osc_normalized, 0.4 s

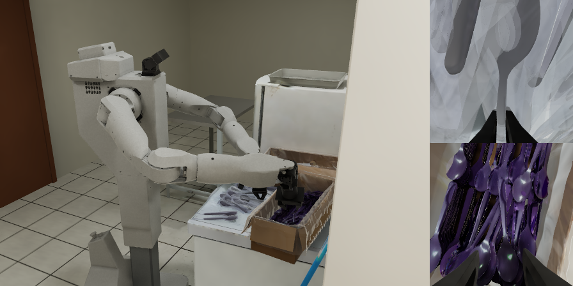R 749 -317 176, 13 42 -90, 99 -13 8, 42. L 615 18 20, 8 19 -98, 0 98 19, 8. Base. Head 6 55. Camera 686 -1645 917, -17 92 -34, 98 18 0

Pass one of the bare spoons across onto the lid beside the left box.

[0.000, 0.000, 0.000, 0.000, 0.000, 0.000, 0.06, -0.084, -0.015, 0.113, 0.013, 0.038, -0.017, 0.99, 0.000, 0.000, 0.000, 0.000, 0.000]
